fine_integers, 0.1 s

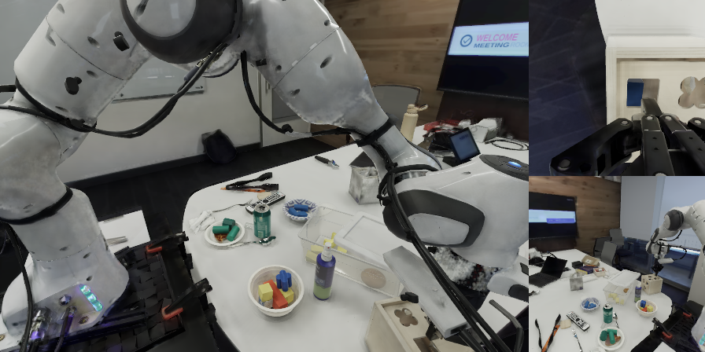R 545 -422 172, 1 0 -100, 34 94 1, 1. Camera 136 -516 652, 45 77 -46, 86 -51 -2
54525,-42195,17166,5439,30896,70,86

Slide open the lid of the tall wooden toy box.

54548,-42240,16948,5443,30901,19,5
